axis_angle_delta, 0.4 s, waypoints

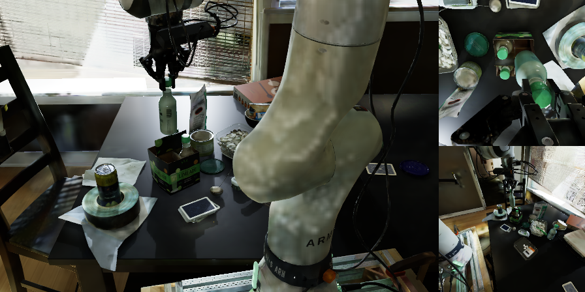R 494 187 349, 9 3 -100, -45 89 -2, 25. Camera -491 229 772, 83 -15 -53, -18 -98 -1

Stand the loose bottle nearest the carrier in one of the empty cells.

position: 0.2 -0.1 -7.1; rotation: 0.87 -0.25 0.42 1.2; gripper: 0.0
